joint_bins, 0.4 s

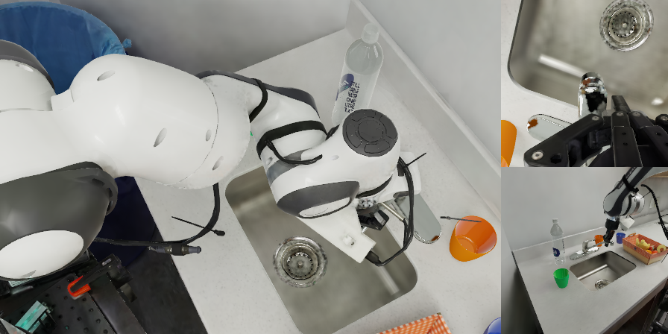R joints -7 22 -6 -121 11 150 -33, 603 -131 130, 15 3 -99, -21 98 0, 0. Camera 204 -349 1041, 30 39 -87, 79 -61 0

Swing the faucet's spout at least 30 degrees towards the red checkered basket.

106 137 138 145 130 116 71 0
